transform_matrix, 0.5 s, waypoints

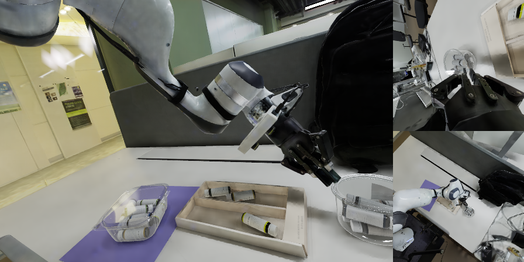R 592 -356 83, -29 -62 -73, 31 66 -68, 12. Camera 154 -334 341, 82 52 -24, 48 -85 -22
matrix: -0.907 0.309 -0.286 0.592 0.421 0.664 -0.619 -0.356 -0.002 -0.681 -0.732 0.083; gripper: 0.012

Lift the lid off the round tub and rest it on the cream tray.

matrix: -0.903 0.309 -0.297 0.592 0.429 0.658 -0.619 -0.353 0.004 -0.687 -0.727 0.086; gripper: 0.006
